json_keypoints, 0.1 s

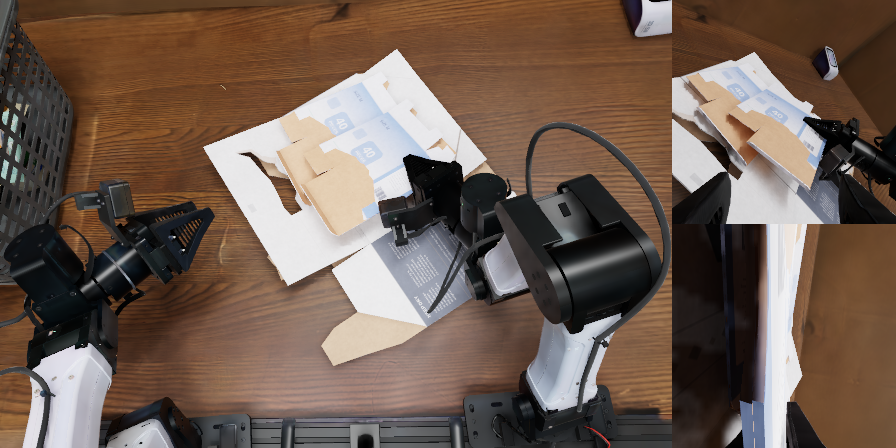R 386 -119 61, 84 45 -29, 26 13 96, 6. L 281 183 194, 65 -73 -21, -47 -60 65, 51. Camera 9 -30 870, 33 4 -94, -7 -99 -7
{"right": {"points": [284.3, -172.7, 96.7, 382.0, -120.4, 48.8, 389.0, -116.9, 74.1]}, "left": {"points": [202.7, 270.3, 219.7, 264.1, 161.4, 216.8, 297.1, 204.0, 171.2]}}

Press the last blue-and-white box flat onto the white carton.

{"right": {"points": [285.8, -171.1, 100.5, 384.7, -118.9, 55.7, 389.9, -116.2, 74.8]}, "left": {"points": [202.8, 270.3, 219.7, 264.0, 161.4, 216.7, 296.8, 203.7, 171.3]}}
